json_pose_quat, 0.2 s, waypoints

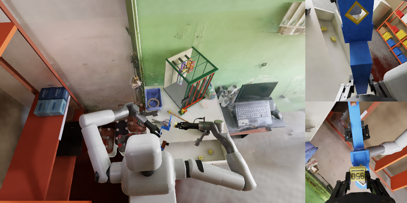R 295 -202 219, 20 94 -26, -70 33 63, 29. L 267 -81 133, -59 -72 -37, -75 33 57, 30. Camera -133 -25 1241, 52 -1 -85, -5 -100 -1
{"right": {"position": [0.295, -0.202, 0.219], "rotation": [0.309, -0.250, 0.753, 0.524], "gripper": 0.029}, "left": {"position": [0.267, -0.081, 0.133], "rotation": [0.560, 0.575, -0.594, 0.061], "gripper": 0.030}}

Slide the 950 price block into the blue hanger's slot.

{"right": {"position": [0.293, -0.198, 0.231], "rotation": [0.319, -0.296, 0.738, 0.516], "gripper": 0.000}, "left": {"rotation": [0.559, 0.575, -0.593, 0.062], "gripper": 0.000}}
